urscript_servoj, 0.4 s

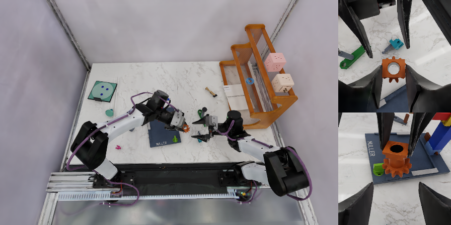R joints 15 69 17 32 -65 -32, 212 -90 122, 13 98 -13, 97 -10 22, 62. L joints -40 91 61 -18 55 59, 214 -38 153, -24 -87 -42, -90 37 -25, 30. Camera -167 28 953, 50 0 -87, -1 -100 -1
servoj([0.2681, 1.2123, 0.2892, 0.5596, -1.1340, -0.5522]) # right
rq_move(71) # right
servoj([-0.7066, 1.5864, 1.0655, -0.3164, 0.9618, 1.0288]) # left
rq_move(165) # left

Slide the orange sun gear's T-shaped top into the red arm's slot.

servoj([0.3390, 1.2540, 0.3019, 0.6319, -1.0688, -0.5065]) # right
rq_move(73) # right
servoj([-0.7045, 1.5801, 1.0574, -0.3212, 0.9562, 1.0266]) # left
rq_move(255) # left
